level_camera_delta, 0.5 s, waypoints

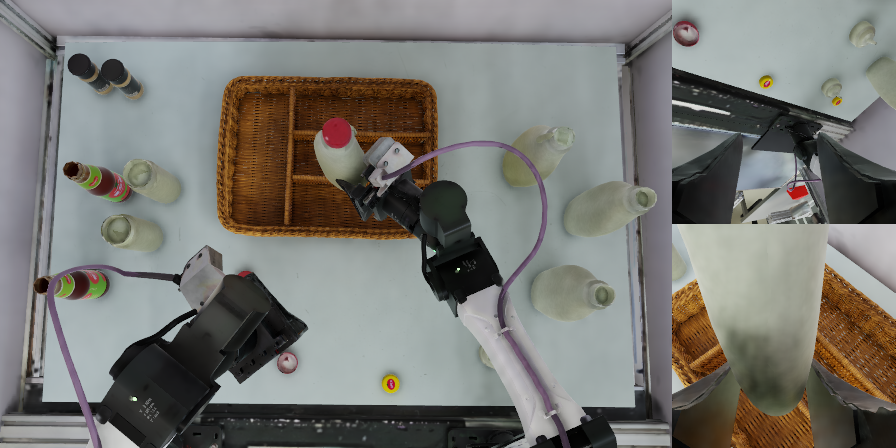R 25 802 169, -72 29 63, 66 2 75, 44. L -73 721 -75, 28 94 20, 74 -34 58, 54. Camera 1008, 0 99 11, 100 0 0

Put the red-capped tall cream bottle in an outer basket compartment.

R482502592496481503487 L463514544496474499501
